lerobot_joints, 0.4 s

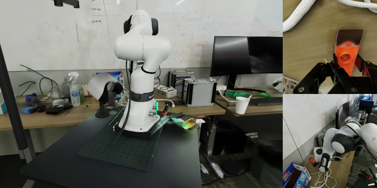R joints 21 57 -5 -106 -15 184 25, 641 201 18, 34 6 -94, -16 99 1, 43. Camera -705 -222 525, 90 29 -33, 31 -95 0
{"j1.pos": 20.6, "j2.pos": 56.6, "j3.pos": -5.1, "j4.pos": -106.2, "j5.pos": -15.4, "j6.pos": 183.6, "j7.pos": 24.8, "grip.pos": 49}

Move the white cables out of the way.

{"j1.pos": 21.8, "j2.pos": 57.6, "j3.pos": -6.3, "j4.pos": -104.5, "j5.pos": -15.5, "j6.pos": 183.2, "j7.pos": 26.2, "grip.pos": 72}
